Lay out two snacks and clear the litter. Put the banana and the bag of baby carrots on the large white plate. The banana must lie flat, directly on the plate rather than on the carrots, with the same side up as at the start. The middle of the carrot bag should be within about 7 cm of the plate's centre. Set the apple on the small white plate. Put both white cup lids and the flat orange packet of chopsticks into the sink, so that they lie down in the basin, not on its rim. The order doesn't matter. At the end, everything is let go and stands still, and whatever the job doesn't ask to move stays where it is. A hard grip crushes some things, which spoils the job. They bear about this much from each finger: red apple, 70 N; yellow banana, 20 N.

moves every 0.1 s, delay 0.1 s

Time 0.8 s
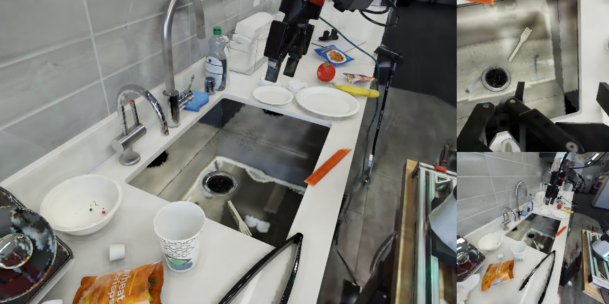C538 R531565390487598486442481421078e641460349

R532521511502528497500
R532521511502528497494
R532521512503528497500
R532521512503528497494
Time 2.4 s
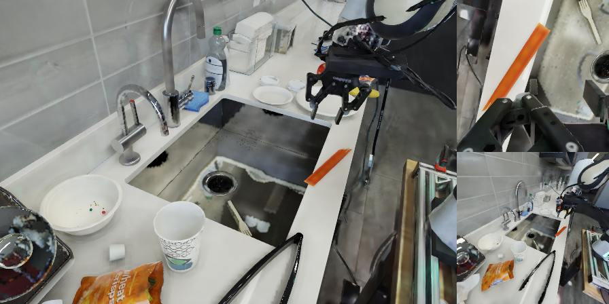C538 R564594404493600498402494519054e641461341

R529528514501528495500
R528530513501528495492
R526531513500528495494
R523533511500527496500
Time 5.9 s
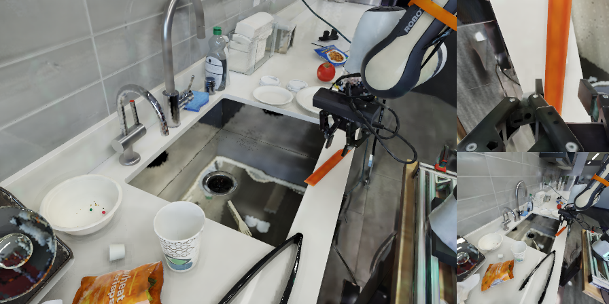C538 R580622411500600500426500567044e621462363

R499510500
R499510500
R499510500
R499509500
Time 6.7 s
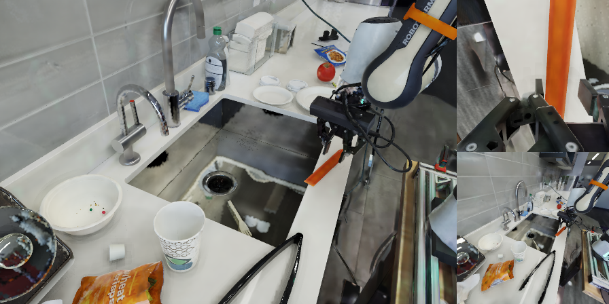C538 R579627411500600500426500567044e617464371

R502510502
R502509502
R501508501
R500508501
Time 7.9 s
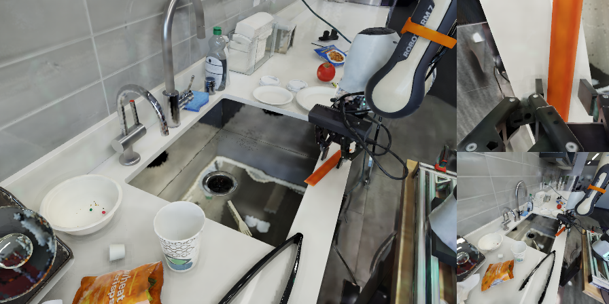C538 R579632411500600499425500567044e614467378

R500502500
R500502500
R500503500
R500503500
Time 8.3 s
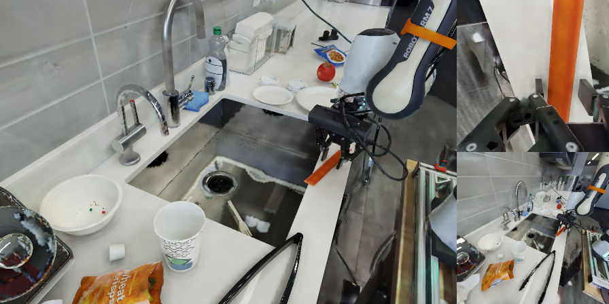C538 R579632411500600500425500567044e614467378

R500504500
R500500500
hold
hold
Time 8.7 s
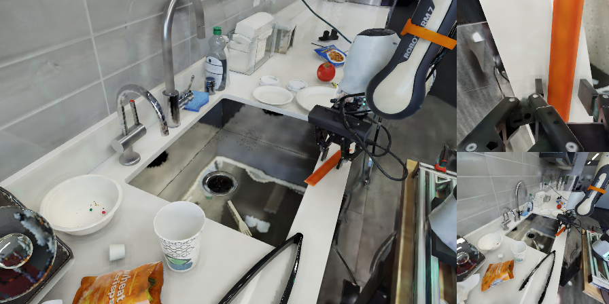C538 R579632411500600500425500567045e614467378

hold
R500499500
R500497500
R500497500
R500497500
R500497500
R500497500
R500497500500500500460
R501497500500499500460
R501498500500499500460
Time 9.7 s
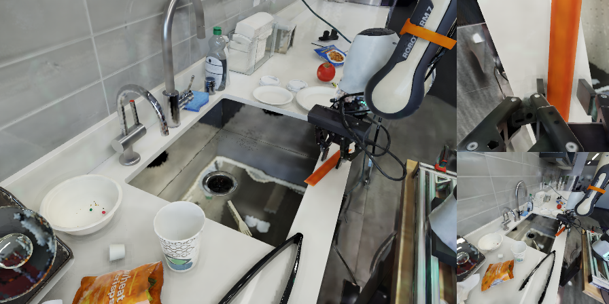C538 R579632411500600500426500567037e614467378

R502499500500499500468
R503499499500499500475
R503499499500499500475
R503499499500500500475
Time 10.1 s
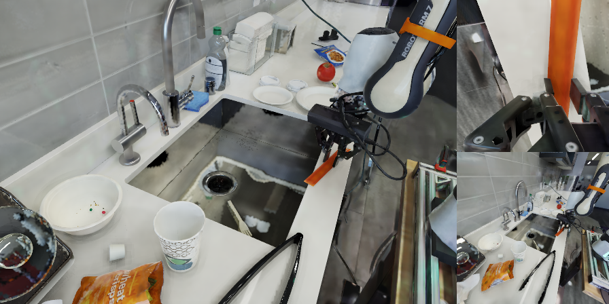C538 R579632412500600500425500566026e614467378

R502499499
R502499499
R502499499
hold
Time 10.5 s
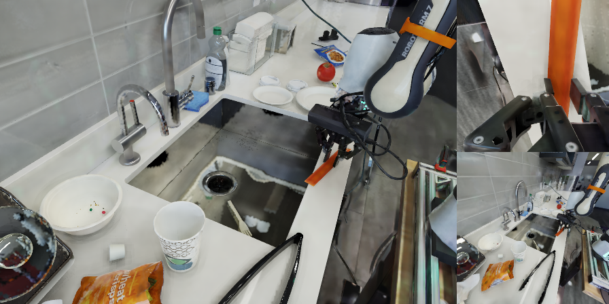C538 R579632412500600500425500567026e614467378

hold
hold
hold
hold
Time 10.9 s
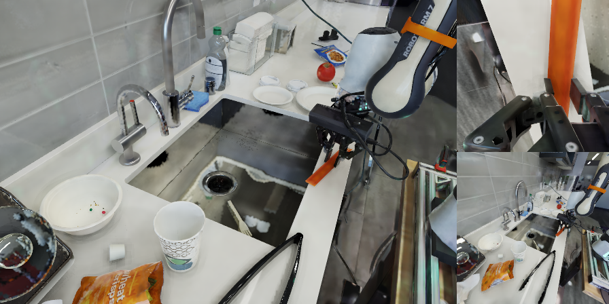C538 R580632411500600500425500567026e614466377

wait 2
R499488500500498499490
R498475501500496499490
R484465514500492499490
R471459527501488500490
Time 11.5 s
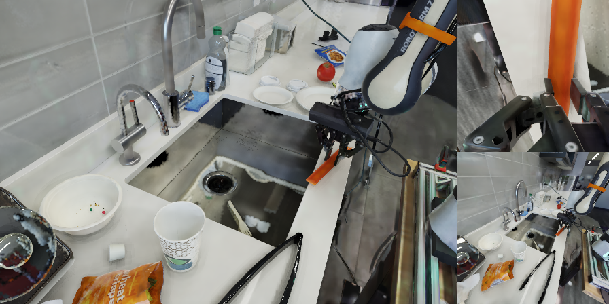C538 R579629411500600499424501565026e616465374

R463468535501488500490
R459481537501490500490
R459494536499492500490
R468503527498494499490
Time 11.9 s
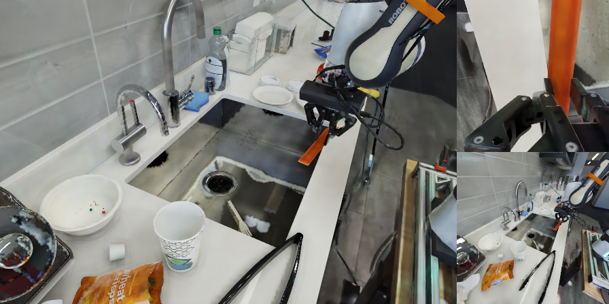C538 R570618420500600501418499557026e619463367

R466511528498493499490
R464515529498492498490
R459517533498491498490
R466517528498493498490
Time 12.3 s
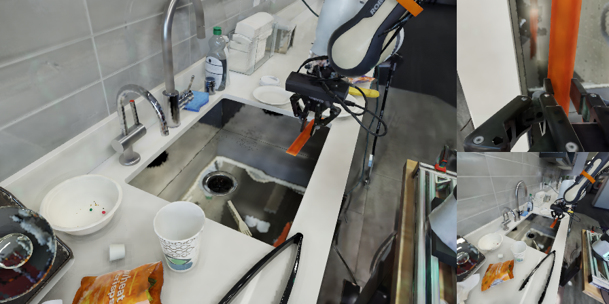C538 R561617427499600501414499551026e616465372

R468527528499494499490
R471536527499494498490
R471544529499494498490
R476539524499495498490
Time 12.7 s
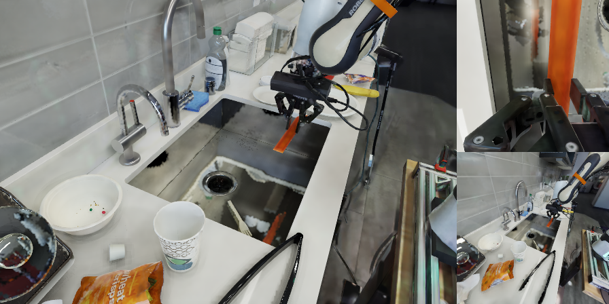C538 R553620433500600500411500546026e611469380

R480546520500497499490
R485553516
R488559514
R490552511
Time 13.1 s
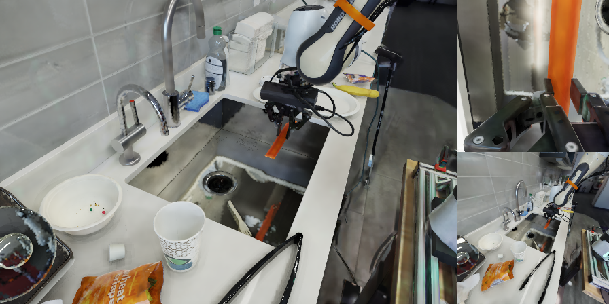C538 R548630436500600499410501543026e604475389

R492554510
R493555509
R494559509
R494551508
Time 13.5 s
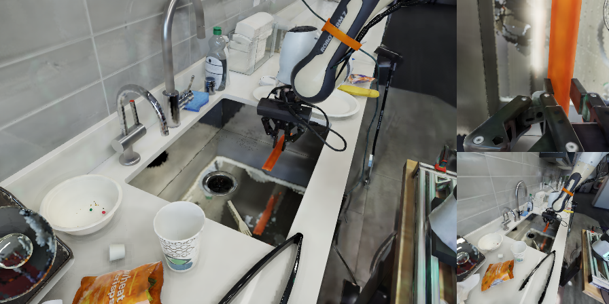C538 R547643437500600498409501542026e597484397

R495554507
R495554507
R496554507
R496547507
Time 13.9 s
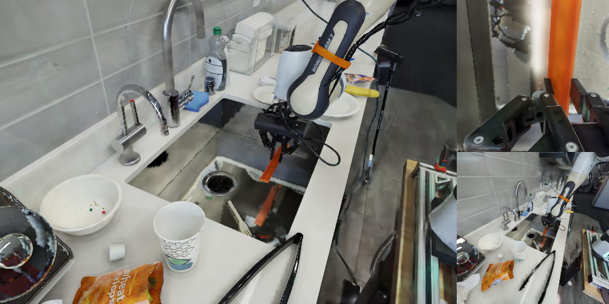C538 R547653437500600498409501542026e592491401

R496543507
R496539507
R497535507
R498532506
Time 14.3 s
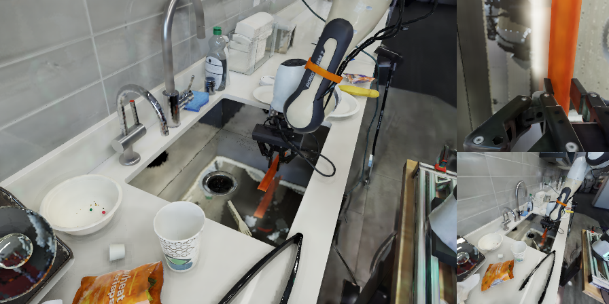C538 R547662438500600498409501542026e588498404

R498529505
R498527505
R499526504
R499524504
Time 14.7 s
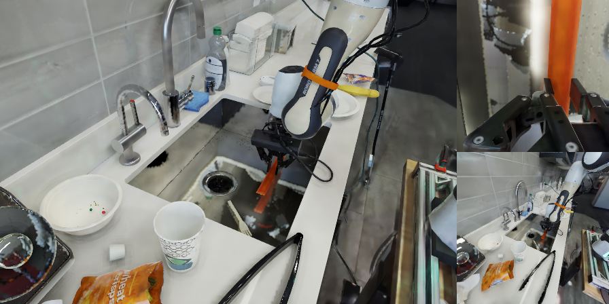C538 R546666438500600498409501542026e587502406

R499523504
R499523504
R499521504
R500519504
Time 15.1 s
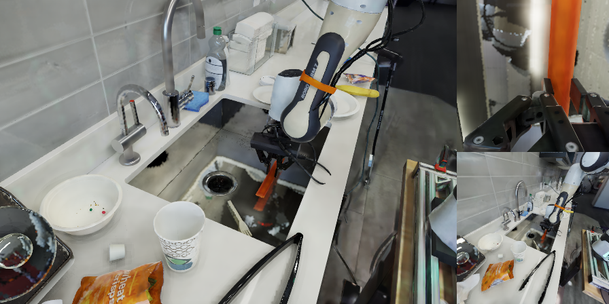C538 R546669438500600498409501542026e586504406

R500517503
R500515503
R500515503
R500513502
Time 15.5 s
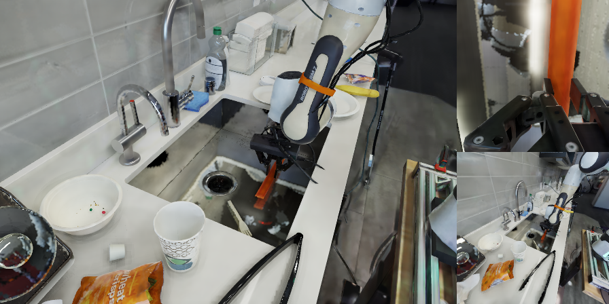C538 R546670438500600499409501542026e585506407

R500510501501501499523
R500506501500500500523
R500501502500500500523
R500498502500500500515
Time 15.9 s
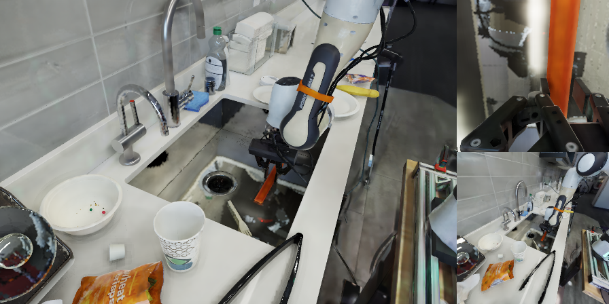C538 R546674438501600500410501543038e583509407

R501497501500500500506
R501497499
R501497498
R501497498
R501497498
R501497498
R501497498
R501497498
R501497498
R501497498
R501498498
R501498498
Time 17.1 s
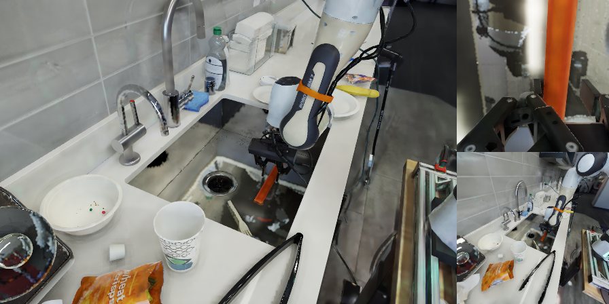C538 R546674439501600500410501543048e583509407

R501499499
hold
hold
hold
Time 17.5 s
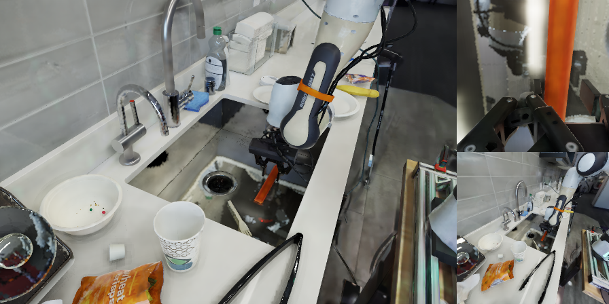C538 R546673439501600500410501543048e583508406

hold
R500488500499500500505
R500475500499500500505
R499452500500499500511
R499433501500498500508
R497420501500494500514
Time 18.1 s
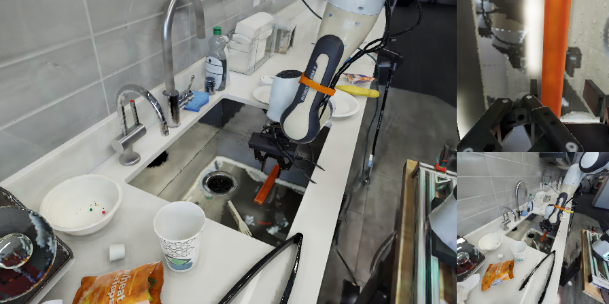C538 R545667440501600500410501543058e586503405

R496413501499490500508
R495412503499487500514
R495414503499485500508
R497419511499484500518
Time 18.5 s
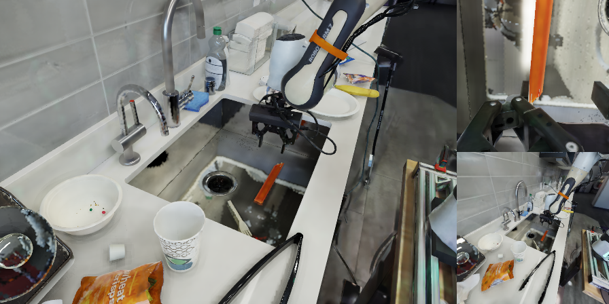C538 R542643441501600500406501535074e595486397

R499424518499483500511
R505442528499484501509
R508459535499485501500
R509474540498486502500
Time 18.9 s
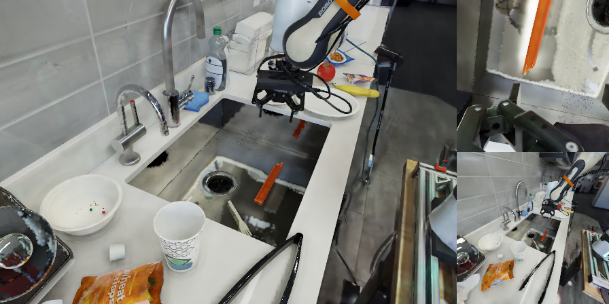C538 R543621447502600502402502520089e605475389

R504487532498489502500
R503496534498490502500
R503501536498490502500
R505504542497490502500
